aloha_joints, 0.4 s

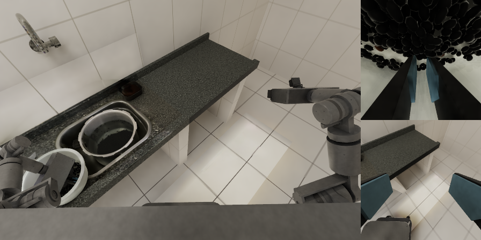R joints 131 -88 69 106 0 -99 -160, 534 -388 353, 74 1 -67, 2 -100 1, 82. L joints -107 -85 62 -66 -21 100 -57, 321 462 24, -5 -49 -87, 99 -10 0, 13. Torso joints 111. Base. Camera 77 -2 816, 59 0 -81, -1 -100 -1
[-1.876, -1.484, 1.082, -1.153, -0.365, 1.748, -1.000, 0.16, 2.292, -1.540, 1.201, 1.848, -0.003, -1.731, -2.795, 1.00, 0.111, 0.000, 0.000, 0.000]

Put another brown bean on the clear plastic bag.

[-1.876, -1.484, 1.082, -1.151, -0.365, 1.746, -0.999, 0.05, 2.292, -1.540, 1.201, 1.848, -0.003, -1.731, -2.795, 1.00, 0.111, 0.000, 0.000, 0.000]
